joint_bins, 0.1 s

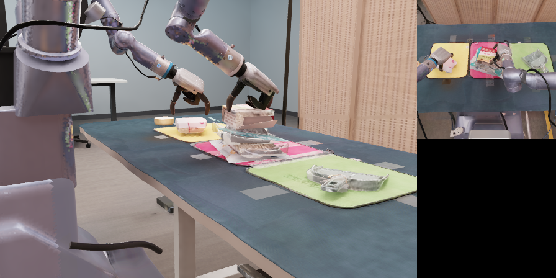R joints 74 -94 35 -88 12 71 -49, 488 -22 119, 13 80 -58, 98 -18 -3, 97, tips -43 66 133, -52 153 134, -60 80 103, -62 71 73, -74 69 56. L joints -50 -66 -8 -91 45 34 48, 457 275 76, -2 -3 -100, 92 -40 -1, 99, tips 4 60 143, 13 149 149, 30 78 108, 41 74 87, 54 72 71. Camera -102 -858 246, 48 85 -20, 87 -49 0

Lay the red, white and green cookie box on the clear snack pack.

129 130 130 129 134 125 124 255 128 128 128 128 128 128 128 128 128 128 128 128 128 128 128 129 124 128 132 129 128 128 254 128 128 128 128 128 128 128 128 128 128 128 128 128 128 128
